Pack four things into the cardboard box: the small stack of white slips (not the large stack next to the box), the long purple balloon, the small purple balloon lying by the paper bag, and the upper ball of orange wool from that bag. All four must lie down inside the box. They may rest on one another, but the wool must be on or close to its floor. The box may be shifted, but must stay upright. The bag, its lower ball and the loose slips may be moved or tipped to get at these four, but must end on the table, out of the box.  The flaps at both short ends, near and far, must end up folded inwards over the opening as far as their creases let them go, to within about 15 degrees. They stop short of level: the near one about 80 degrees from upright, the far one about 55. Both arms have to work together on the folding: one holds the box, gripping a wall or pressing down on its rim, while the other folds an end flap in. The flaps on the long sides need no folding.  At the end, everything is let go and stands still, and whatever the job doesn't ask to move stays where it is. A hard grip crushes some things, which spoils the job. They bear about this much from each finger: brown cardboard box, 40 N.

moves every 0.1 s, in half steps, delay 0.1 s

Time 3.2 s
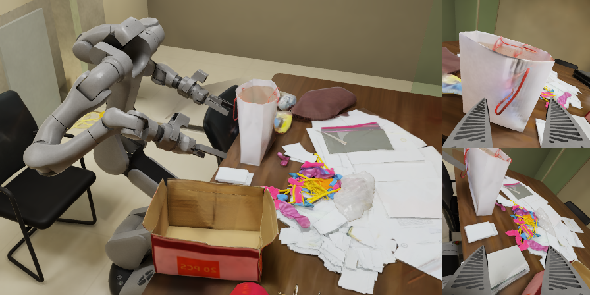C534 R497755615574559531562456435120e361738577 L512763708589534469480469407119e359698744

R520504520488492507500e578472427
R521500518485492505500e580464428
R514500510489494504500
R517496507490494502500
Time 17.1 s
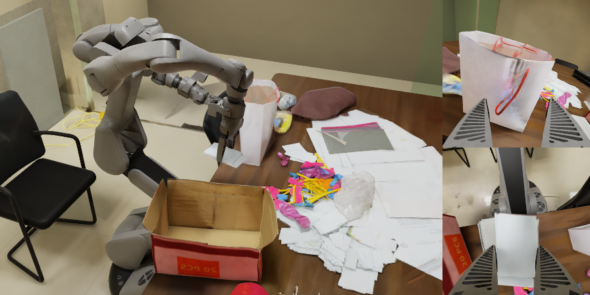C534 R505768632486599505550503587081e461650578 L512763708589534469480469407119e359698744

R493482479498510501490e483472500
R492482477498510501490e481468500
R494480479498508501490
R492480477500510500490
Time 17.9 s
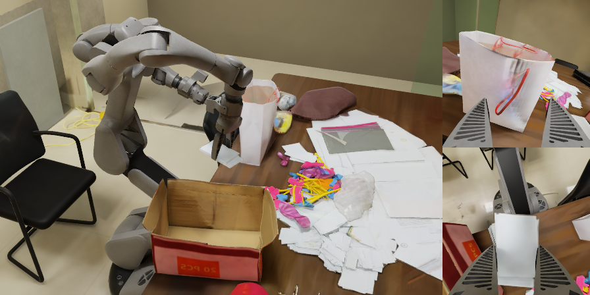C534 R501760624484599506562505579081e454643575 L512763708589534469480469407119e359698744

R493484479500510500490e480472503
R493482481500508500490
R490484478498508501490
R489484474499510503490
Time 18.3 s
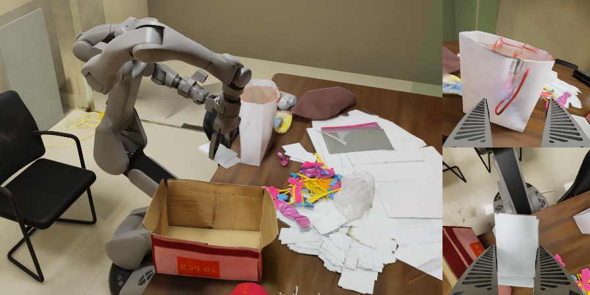C534 R500757620484598507567506574081e450639574 L512763708589534469480469407119e359698744

R489484474499512503490
R490484474500512500490
R489484474500512500490e476478498
R489484474499512503490e477476502
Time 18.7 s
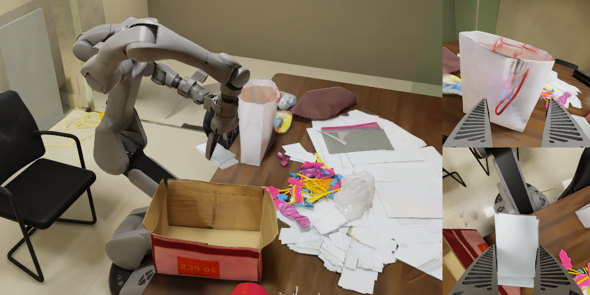C534 R497755615483598508573507569081e446637572 L512763708589534469480469407119e359698744

R493486479498508501490
R491488476500508500490
R489490474500510500490
R488488472501510502490e480486497
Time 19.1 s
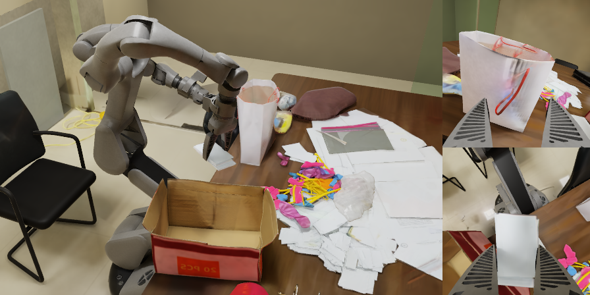C534 R495752611483598509577507564081e442634571 L512763708589534469480469407119e359698744

R488488472499510503490e480484499
R490488474498510501490
R489490474498510501490
R488490472500510500490
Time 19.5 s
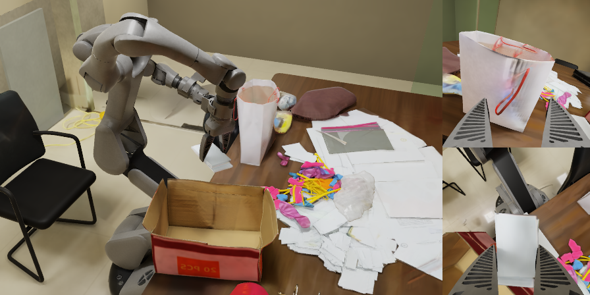C534 R493750606483598510581509558081e438632570 L512763708589534469480469407119e359698744

R488490472501510502490
R492492484501508502490
R494494483500508500490
R489496476500508500490
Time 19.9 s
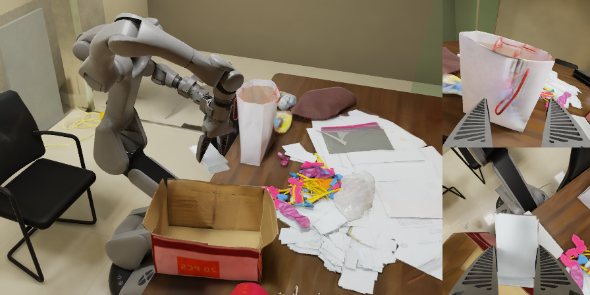C534 R491749602483598511584509553081e434631568 L512763708589534469480469407119e359698744

R488496472498510501490
R487494471499510503490
R487494471501510502490
R488494472500510500490
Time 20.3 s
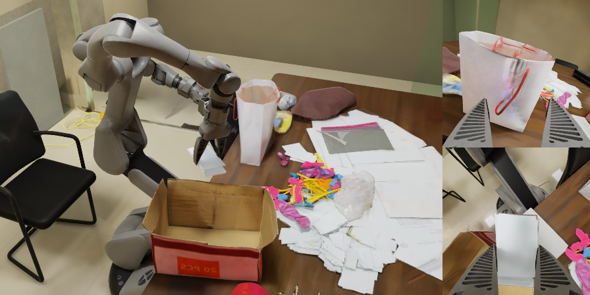C534 R489748597482598512587510548081e430631566 L512763708589534469480469407119e359698744

R488494472500510500490
R485494471500510500490e475514477
R491496480500506500490e482516479
R493498481500506500490
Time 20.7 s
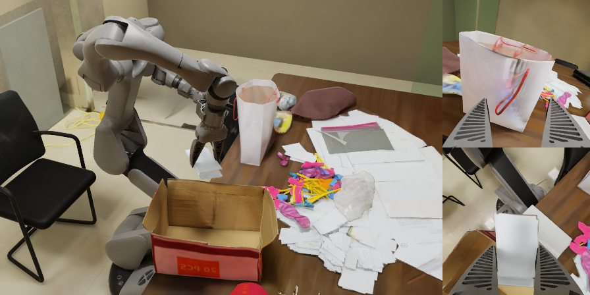C534 R486747592483598514590510542081e426632563 L512763708589534469480469407119e359698744

R491500476498506501490
R486500467499508503490
R486500467499508503490
R488500468498510501490
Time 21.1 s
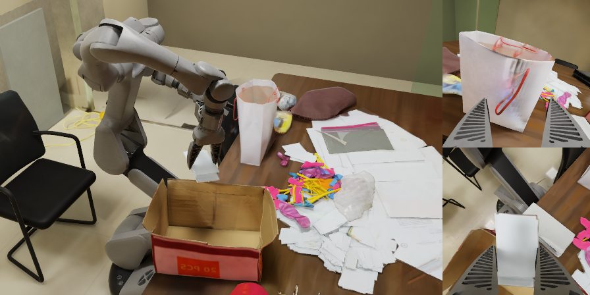C534 R484747588483597515592510537081e423634561 L512763708589534469480469407119e359698744

R488500468498508501490e473520478
R488498468500508500490e472526476
R489500474502510499490
R492500477498506501490
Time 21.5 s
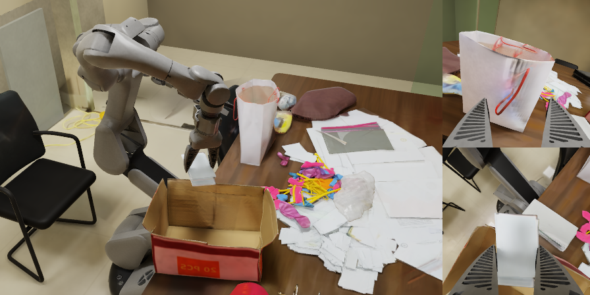C534 R482747582484597516594511532081e418636557 L512763708589534469480469407119e359698744

R492500477498506501490
R489500470498508501490e479518484
R487502464498508501490e474522482
R489500470500508500490
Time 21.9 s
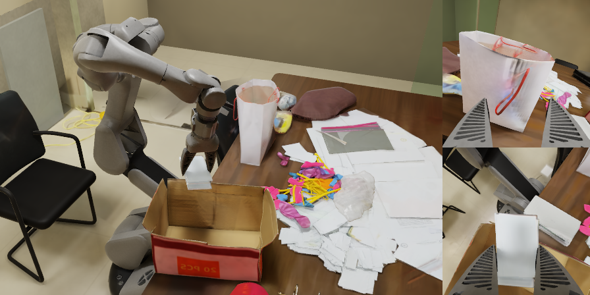C534 R480747578484597517596511527081e415638556 L512763708589534469480469407119e359698744

R489500470500510500490
R488500468498510501490
R488502466498508501490
R488502466498508501490e476524485
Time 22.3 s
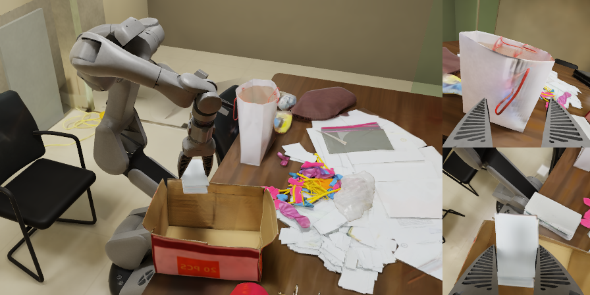C534 R477747573485597518597511521081e411641554 L512763708589534469480469407119e359698744

R492500477e482524485
R496504482499506498490
R493510475499506498490
R490514472498508501490
